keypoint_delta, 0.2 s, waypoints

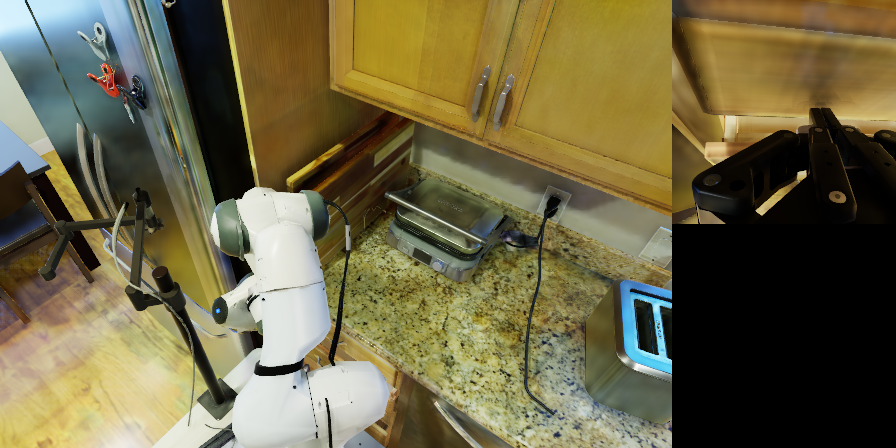R -137 1190 775, 50 75 43, 76 -15 -63, 0. Camera 1051, -1 70 71, 100 1 0

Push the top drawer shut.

R506510515501498505508496499
